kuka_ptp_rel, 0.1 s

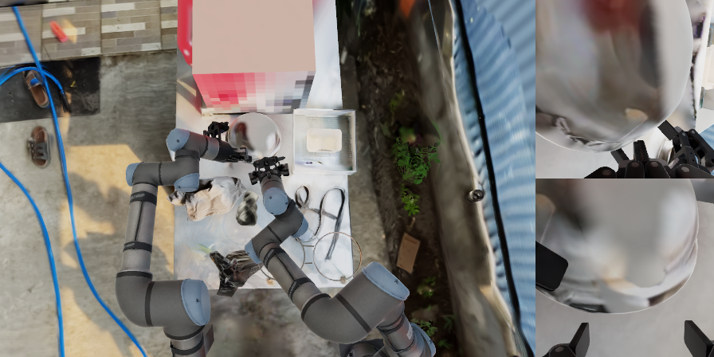R joints -55 -132 -94 -15 73 22, 752 -89 31, 54 2 -84, 12 -99 6, 87. L joints -94 -145 -54 -77 46 2, 776 -23 92, -12 -69 -72, -1 -72 69, 0. Camera 465 -54 1468, 16 -2 -99, -11 -99 0

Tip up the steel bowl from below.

R: PTP_REL {A1 -0.21, A2 -0.47, A3 0.88, A4 -0.28, A5 0.10, A6 -0.19}
L: PTP_REL {A1 0.00, A2 0.00, A3 -0.05, A4 0.04, A5 0.00, A6 0.00}
L: GRIP(0.2)
